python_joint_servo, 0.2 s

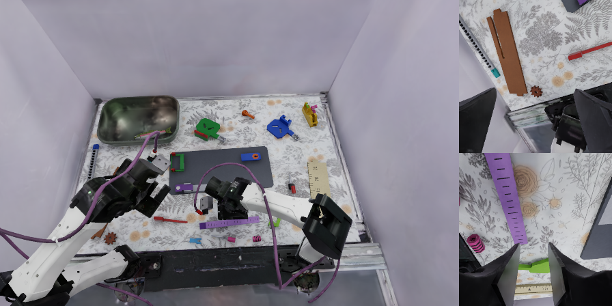R joints 57 94 65 -55 2 -32, 170 -84 70, 8 6 -99, 100 0 8, 36. L joints -42 64 80 -82 -24 0, 183 232 256, 54 7 -84, -48 -79 -38, 94. Camera -81 -27 966, 48 -3 -88, -4 -100 1
right.servo_j([1.002, 1.644, 1.128, -0.954, 0.028, -0.561])
right.gripper.move(0.036)
left.servo_j([-0.742, 1.124, 1.388, -1.430, -0.426, -0.007])
left.gripper.move(0.094)

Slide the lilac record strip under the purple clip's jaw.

right.servo_j([1.036, 1.655, 1.072, -0.960, -0.010, -0.587])
